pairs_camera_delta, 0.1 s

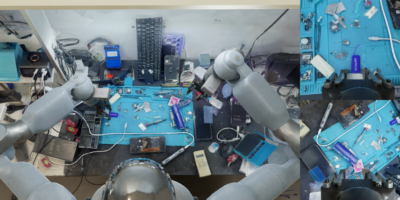R 176 -14 1165, -29 34 89, -78 -62 -2, 38. L -196 64 1330, 25 39 89, -10 92 -38, 36. Camera 1269, 1 -38 -93

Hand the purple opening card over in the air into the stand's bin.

R: position x=+0 y=+0 z=+0 rotation rx=+0.0 ry=-0.1 rz=+0.0 grip=-1 | L: position x=+0 y=+0 z=+0 rotation rx=+0.1 ry=+0.0 rz=+0.0 grip=-25
